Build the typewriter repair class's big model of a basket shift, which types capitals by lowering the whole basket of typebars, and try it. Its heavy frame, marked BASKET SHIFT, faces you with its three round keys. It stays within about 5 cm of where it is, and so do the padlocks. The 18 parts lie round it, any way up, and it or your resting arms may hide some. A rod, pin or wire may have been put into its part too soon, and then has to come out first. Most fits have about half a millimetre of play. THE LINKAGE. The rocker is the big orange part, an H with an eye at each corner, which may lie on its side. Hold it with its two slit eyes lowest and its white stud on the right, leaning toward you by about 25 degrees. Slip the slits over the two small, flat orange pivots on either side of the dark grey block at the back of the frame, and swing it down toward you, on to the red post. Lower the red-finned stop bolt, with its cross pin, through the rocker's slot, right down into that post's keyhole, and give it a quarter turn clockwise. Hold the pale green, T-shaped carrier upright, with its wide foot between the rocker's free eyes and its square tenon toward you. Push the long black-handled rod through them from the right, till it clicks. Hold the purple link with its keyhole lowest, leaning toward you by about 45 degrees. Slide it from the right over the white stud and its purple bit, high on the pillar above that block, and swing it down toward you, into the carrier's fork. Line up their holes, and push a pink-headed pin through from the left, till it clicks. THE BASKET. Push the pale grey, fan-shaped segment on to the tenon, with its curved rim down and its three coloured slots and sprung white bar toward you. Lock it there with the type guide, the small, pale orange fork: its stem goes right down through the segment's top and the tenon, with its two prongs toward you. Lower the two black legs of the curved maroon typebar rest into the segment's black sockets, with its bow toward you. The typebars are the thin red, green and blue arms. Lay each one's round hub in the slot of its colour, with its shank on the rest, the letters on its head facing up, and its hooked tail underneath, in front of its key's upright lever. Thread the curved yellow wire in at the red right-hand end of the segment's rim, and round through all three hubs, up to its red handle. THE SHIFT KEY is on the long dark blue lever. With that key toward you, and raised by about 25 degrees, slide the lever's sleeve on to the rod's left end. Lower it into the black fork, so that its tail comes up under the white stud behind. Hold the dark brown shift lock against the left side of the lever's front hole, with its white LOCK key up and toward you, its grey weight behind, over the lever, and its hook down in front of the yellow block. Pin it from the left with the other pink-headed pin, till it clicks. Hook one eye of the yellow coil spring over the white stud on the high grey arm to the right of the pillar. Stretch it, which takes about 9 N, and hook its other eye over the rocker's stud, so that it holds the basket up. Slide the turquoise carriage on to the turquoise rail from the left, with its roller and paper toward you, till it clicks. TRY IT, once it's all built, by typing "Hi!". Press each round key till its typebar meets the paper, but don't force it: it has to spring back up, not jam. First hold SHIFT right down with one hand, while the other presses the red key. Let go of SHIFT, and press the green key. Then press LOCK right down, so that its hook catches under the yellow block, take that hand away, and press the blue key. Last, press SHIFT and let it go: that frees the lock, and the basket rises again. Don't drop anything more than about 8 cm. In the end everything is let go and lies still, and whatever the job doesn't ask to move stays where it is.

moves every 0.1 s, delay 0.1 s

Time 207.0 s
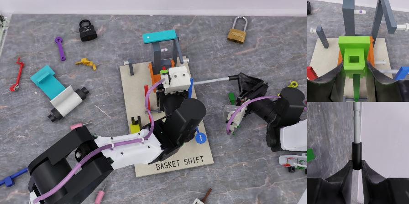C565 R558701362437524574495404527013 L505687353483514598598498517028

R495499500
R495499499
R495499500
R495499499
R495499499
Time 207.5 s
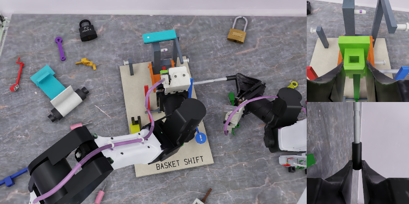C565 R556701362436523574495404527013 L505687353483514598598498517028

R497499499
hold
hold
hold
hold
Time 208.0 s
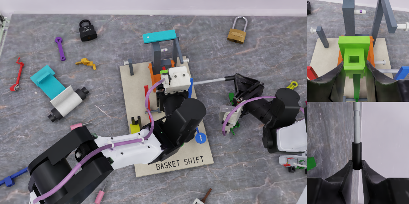C565 R555701362437523574495404527013 L505687353483514598598498517028

hold
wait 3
R498500500 L500499500
R496500499 L500498500
R494501499 L500498500
R493502499500500501490 L500498500
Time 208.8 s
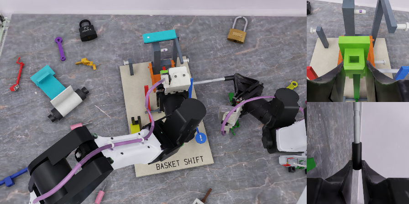C565 R554700362437524574495404527013 L505687353483514598599498517028

R493502498 L500498500
R493502498 L500498500
R493502498 L500498498503500501490
R493503498500501501490 L500499497506500501490
R495503498 L500499496508500502490
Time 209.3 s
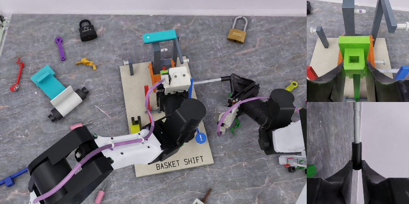C565 R551700361437524574495404526013 L505687353484513598599498517028

R498503499 L500499496510499502490
R499503499 L500499497508499502490
R499503500 L500498498505499501490
R499503500 L500498499
R498503499 L499499499
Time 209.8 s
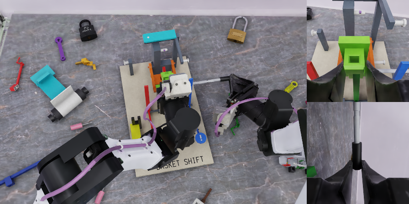C565 R551700361438523575495403526013 L505687352483506598599498517028

R499503499
R500503499
R500503500
R500503500
R500503500
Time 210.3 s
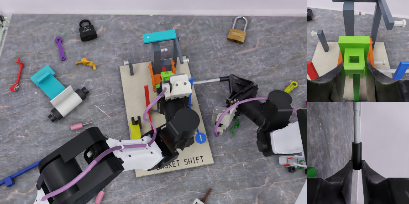C565 R551700361438523575495403526013 L505687352484505599599498516028

R500502500
hold
hold
L500499499500500500516
L500498499500500500516
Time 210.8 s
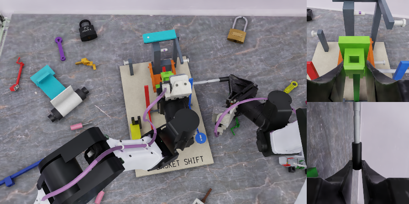C565 R551700361438523575496404526013 L505687352484505599599498516028

L500498499500500500515
L501498500
L502498500
L503498500
L503498500
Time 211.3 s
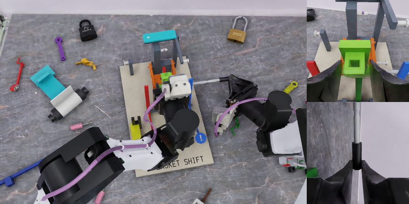C565 R551701361438523575496404526013 L504687352482505598598499518043

L503498500
L503498500
L502498500
L502498500
L502498500
L501498500
L501498500
L500497500
L500497500
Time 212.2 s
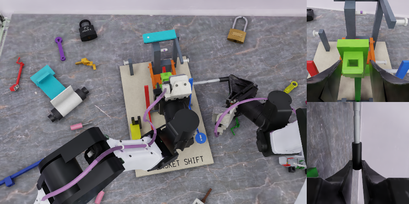C565 R551701361437523575496404526013 L504687352483505598599499517043

L500498500
L500498500
L500497500
L500497500
L500497500
L500498500
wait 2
R485500494500494502490
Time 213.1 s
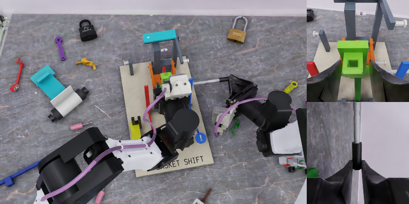C565 R551701361437523574496404526013 L504686352483505598599499517043

R472500488499488503490
R464500484499485503490
R464500484499485503490
R468501486499488503490
R478501490499493502490
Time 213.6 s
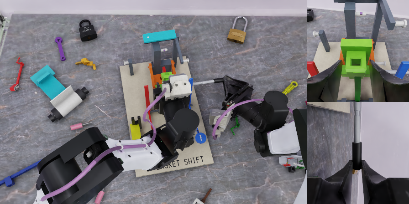C565 R545700359432522570495403525013 L504686352483505598599499517043

R485502493499496502490
R488502495499499501490
R490502497499502501490
R487502497
R486502496
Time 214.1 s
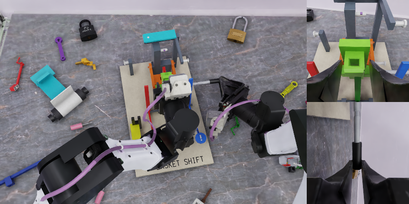C565 R542700359431522569495403525013 L504686352483505598599499517043

R489501496
R491501496
R492502496
R490501496
R489501496
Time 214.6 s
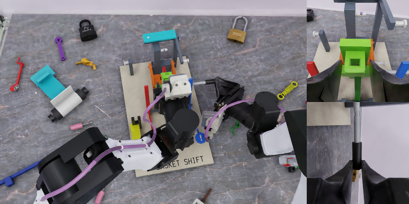C565 R540700358431522569496404526013 L504686352483505598599499517043

R488500496
R489500496
R489500496
R491500496
R495500499501504499490
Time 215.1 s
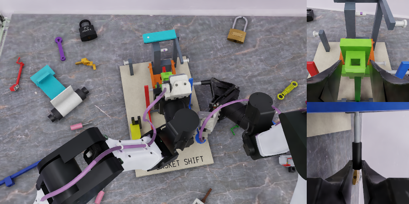C565 R536700358432522569496404527013 L504686352483505598599499517043

R498501500501506499490
R502501502501507499490
R506501503501508499490
R510501504501509499490
R510501504501508499490
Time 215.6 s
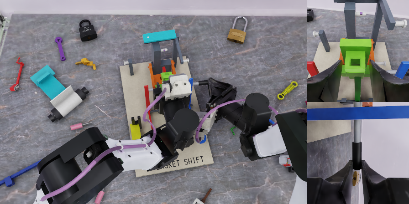C565 R535700358432522570496404527013 L504686352483505598599499517043

R509501503501508499490
R509501503501508499490
R510501503501508499490
R509501503501508499490
R509501503501508499490
R509501503501508499490
R509501503500507499490
R509501503500506499490
R509501503500505499490
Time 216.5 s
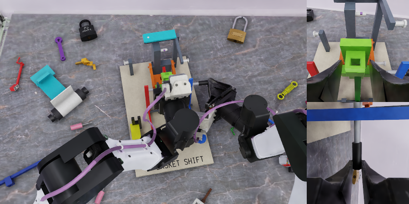C565 R535700358435522572496403526013 L504686352483505598599499517043

R507501503500503499490
R506501502
R506501502
R505501502
R505501502
R505501502
R505501502
R504501502
R504501501
R504501501
R503501501
R503500501
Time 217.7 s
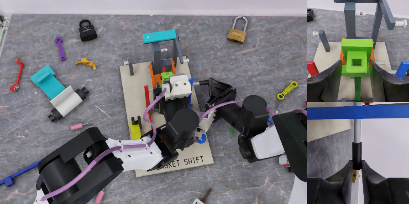C565 R536701358436522573496403525013 L504686352483505598599499517043

hold
hold
hold
R498500499
R498500499
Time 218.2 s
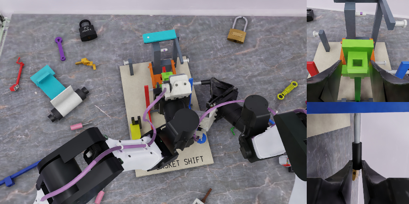C565 R537701358437522574496403525013 L504686352483505598599499517043

R497500499
R496499499500499501516
R494499498500499501516
R494499498500498501515
R487497495500494502500
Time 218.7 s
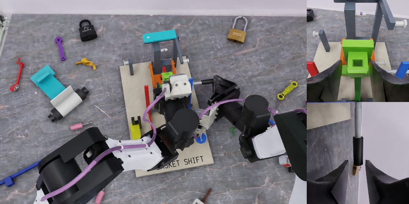C565 R540701360443524578496404526028 L504686352483505598599499517043

R483496494500492502500
R482495493501491503500
R481494493501490503500
R480492493502490503500
R481493493502490503500
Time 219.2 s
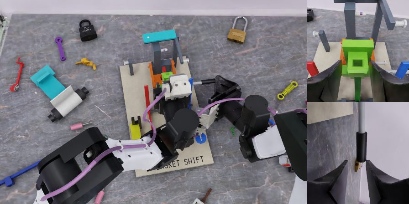C565 R541702360444525579495404528028 L504686352483505598599499517043

R483493494502491503500
R485493495502492503500
R488493496502494502500
R491494497502496502500
R495496499
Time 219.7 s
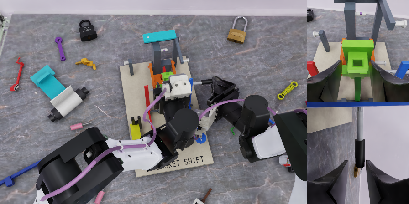C565 R537701358438524575495404526028 L504686352483505598599498517043

R498497500
hold
hold
hold
hold
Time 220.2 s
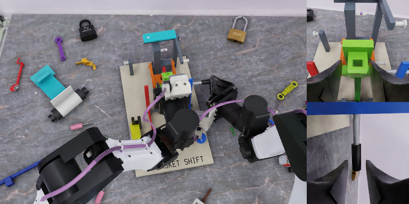C565 R536700358437522575496403526028 L504686352483505598599498517043

hold
hold
R502501500
R502501500
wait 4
R502500501 L502500493
R504500502 L503500486
R503500501 L503500487
R503500501 L500500490
L496497497
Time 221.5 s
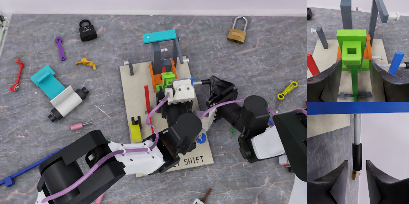C565 R537701358437522575496403526028 L507687348485505599599499515043

L495497500
L495497500
L495497500
L495497500
L496496500
L498496500
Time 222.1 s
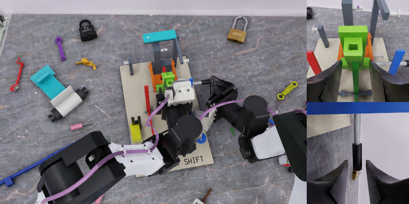C565 R537701358437522575496403526028 L506687348484505599599499516043

L499497501
hold
hold
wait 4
R506500501 L503498492
R512500502 L505496485
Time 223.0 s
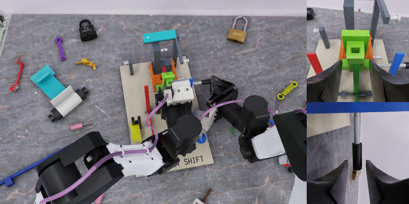C565 R537701358437522575496403526028 L506686348484505599599498516043

R523500504499500500500 L504487478
R529500505 L505478472
R525499503492501505485 L503471482500500500493
R519497501487503509485 L499469494500499499493
R510496500483504513483 L496473504500499500495
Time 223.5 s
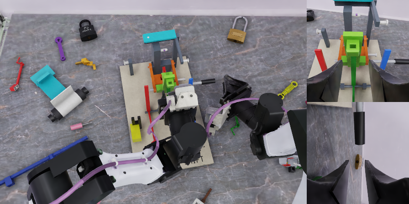C565 R549701360440525576500405531014 L508677341485503599599495515037

R508497501480505516493 L499475507500499500500
R508502502477507517500 L501471510
R510506502475509518500 L501467512501499499500
R509506500476509517500 L501460513501500498500
R507505499477509517500 L500455514501500497500
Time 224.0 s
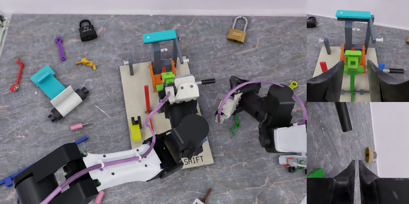C565 R553700361442531575519415550005 L508667343483502599598492517036

R506505499481507514500 L501460512
R505504500483507513500 L499459512501501498500
R504503501484507512500 L496461512500502499500
R504501501485507512500 L494459513500502499500
R502498502489506509500 L496467511
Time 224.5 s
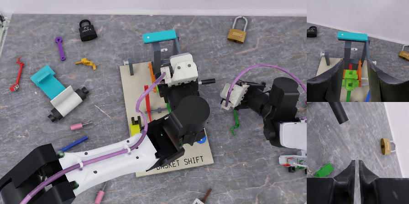C565 R555702360444538573535431563005 L506652347482501598597487518036

R503497502489506509500 L495464511501502499500
R503497502488507509500 L494464510
R505497503487508510500 L492460512500502500500
R504496503490507508500 L494467510
R505497503490508508500 L491464508501502500500
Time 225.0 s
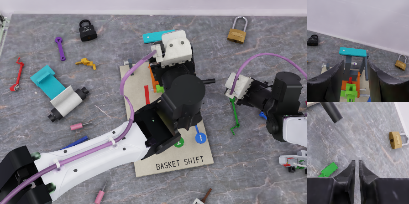C565 R557702360445542572545443568005 L502637350481500598597482519036

R505498502489508509500 L490464507501503500500
R506497503487509510500 L488460508
R506495504490508508500 L490467508
R505494504490509508500 L487464506501502500500
R504496503489509508500 L486466505
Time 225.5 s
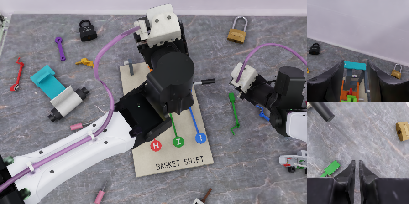C565 R558702360446546570555456571005 L497624352481498598596479518036

R505496503488510509500 L484462506500503501500
R505496504491509506500 L488470506
R506497503490510507500 L484468504
R506498502489510507500 L483468503500503501500
R506497504488511508500 L480464503
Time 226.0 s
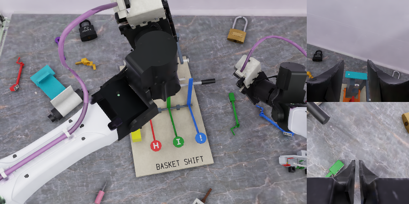C565 R559703360447550568564471571005 L490612354481497598596478518036

R506496505491509506500 L485472503500502501500
R506498504490510506500 L482471501
R505500502488511507500 L481472500500503501500
R506500503487512508500 L477469501499503501500
R505500503490510506500 L482475501
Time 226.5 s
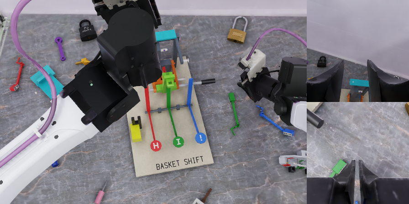C565 R560702360449554567573485567005 L482600354480496598595476518036

R506502503489510506500 L480473499500503501500
R505504502488511506500 L479476497499503502500
R505503503486512507500 L474474498499503503500
R505504503489510506500 L480479499499503502500
R505507502488511506500 L477479498498503502500
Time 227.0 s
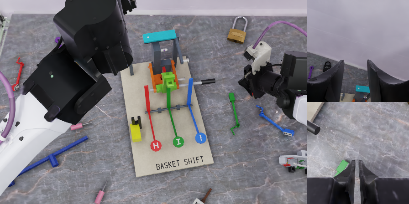C565 R561700361451556566579497561005 L471589353479495598595475519036

R505510500487512506500 L476480498497504503500
R505510501485513507500 L471479499497503504500
R504509502488511505500 L479487499497503504500
R504509503487511506500 L477495502494504505500
R505510501486512506500 L474501507491504506500
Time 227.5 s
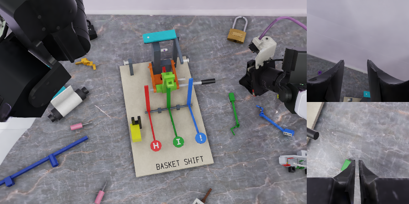C565 R561700361453560565585510552005 L460581351479495598595476519036

R505510502485513507500 L467503511490504506500
R505510502485514507500 L472517520488503506500
R504510501484515507500 L485536530484505508500
R503511501484515507500 L494549539481506508500
R503510501484515507500 L498554543480506507500
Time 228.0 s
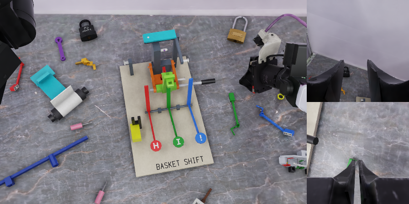C565 R562700361456565562589524538005 L444581355477503597596482523036

R503510501484515507500 L498553542482505505500
R503510500484515507500 L498550538484505504500
R503510500488512505500 L501535526489504502500
R502510500488512505500 L500533526490504501500
R501510501487513505500 L499534527490503500500
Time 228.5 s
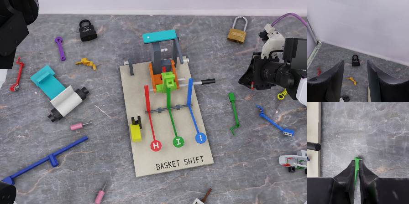C565 R562700360458569559591536522005 L441596366478520596597491524036

R500509502486514505500 L495539532490502500500
R500509502489511504500 L497534528491501500500
R500510501488511504500 L498538528491502500500
R499510500488512504500 L498540528490502500500
R499510502486514505500 L494543530490502500500
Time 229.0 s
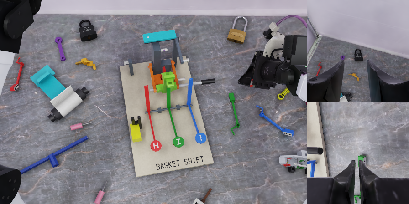C565 R561701361461573556590543507005 L438606374479529593597493524036

R499509501489511503500 L495538526491501500500
R500509501488512503500 L496542526490501500500
R499510501488513503500 L497544526490502500500
R499510501486514504500 L494548528490501499500
R499510501489511503500 L494541524491501499500
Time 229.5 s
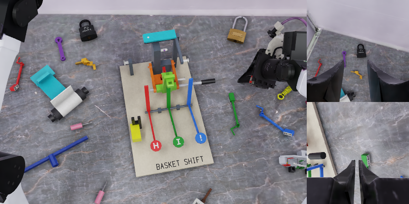C565 R562701361464576553587548490005 L435618381478538590597495525036

R498510500488512503500 L494545524491501499500
R497510500488513503500 L494548524490501499500
R497509501487515503500 L493554525489501499500
R497509501489511502500 L494546523491501499500
R495510500489511502500 L494549522491501499500
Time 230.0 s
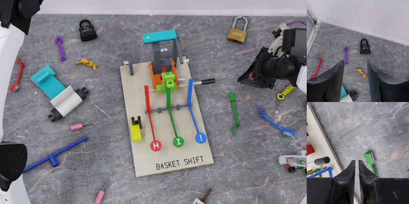C565 R562700361466580550581551473005 L431631387478546586596497527036

R494510500488512503500 L494549521491501498500
R493511500487514503500 L492553522491500498500
R494510501489511502500 L493545521493500498500
R494510500489512502500 L492549521492500498500
R495510500488513502500 L493550520492500498500
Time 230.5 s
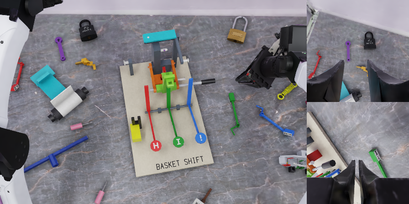C565 R560701361468583547575552458005 L427644391478555581596499528036

R494510500487514502500 L491554521492500498500
R495510500489511501500 L493546518493500498500
R494511499488512501500 L492549516493500498500
R494511498488513501500 L492550516493500497500
R493511499487515501500 L490555516492500497500
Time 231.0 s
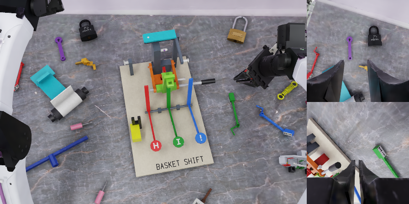C565 R559700361471586543565551444005 L424657394478562576596499529036

R494511499489512501500 L492547515493500498500
R494511499489512501500 L492552513492500498500
R494511499488513501500 L493554511492500498500
R493511499487515501500 L493558510492500497500
R494511499489512500500 L493550509494500498500
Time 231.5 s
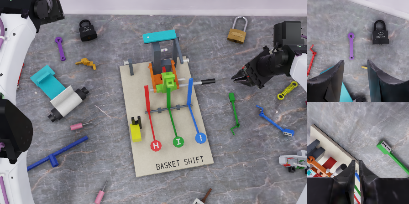C565 R557700361473588539554547430005 L421671397478568570596500530036

R493511498488512500500 L492553508493500498500
R493511497488513500500 L493553508493500497500
R492511498487515500500 L493556509493500497500
R493512497489512499500 L494551507494500498500
R494512497489512499500 L493552504493500498500
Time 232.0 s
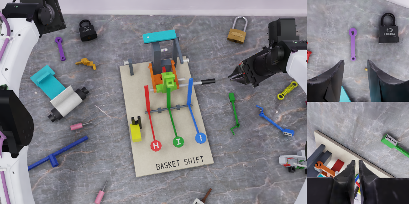C565 R555700361475591534542542420005 L418685398479573565595501531036

R495512497490511498500 L494546504494500498500
R495512498490511498500 L495542506495500498500
R495511498491510498500 L494542505495500498500
R495512498491508498500 L495540504495500498500
R496512497492507498500 L496536503496500498500
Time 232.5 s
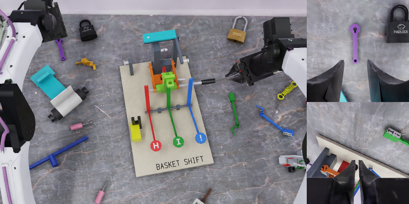C565 R553700361477592531532538413005 L417695398479577561595501531036

R497512497492506498500 L496532502496500498500
R494512497491508498500 L497527502497500499500
R492512497490510498500 L498524502497500499500
R490512497490511498500 L498522502497500499500
R489512496489512498500 L498521502497500499500
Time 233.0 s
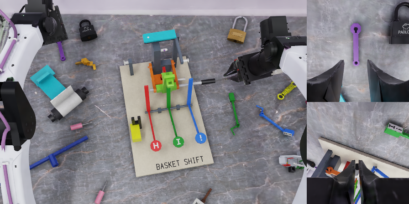C565 R551700361478593529524534409005 L416698398480577560595501531036

R492512496490510497500 L498521501497500499500
R496512497492507497500 L498520502
R499513496493504496500 L499516502
R501513496494503496500 L499509502
R500512497495502496500 L500499503
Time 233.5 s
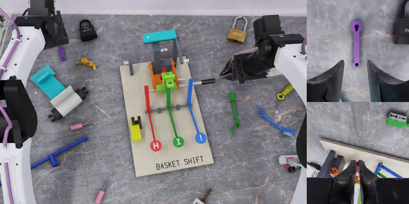C565 R549700361479594526517530406005 L416705398480580556595502531036

R500512497495501497500 L500492503
R500510497496500497500 L500492503
R500507497497500498500 L500492503
R500502498 L500492502
L500493502
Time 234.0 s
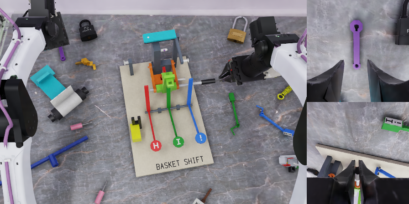C565 R549703361482596522517525405005 L416705398480580557595501531036

L500495501
L500496500
L500497500
L500497500
L500497500
L500497500
L500497500
L500497500
L500497500
L500497500
L500497500
L500497500
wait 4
R496499499
R492498498
R488498497
